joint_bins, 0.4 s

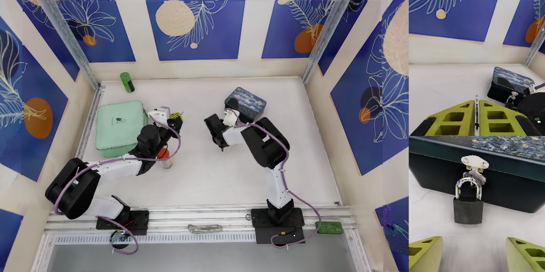R joints 35 118 62 0 48 45, 433 -160 35, 73 -39 -56, -45 -89 4, 51. L joints -35 80 31 45 -7 -17, 358 77 226, 88 -47 -7, -43 -86 29, 1. Camera -186 -37 961, 52 1 -86, -1 -100 -2

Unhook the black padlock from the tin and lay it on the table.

122 136 134 134 120 120 142 128 128 128 128 128 128 0
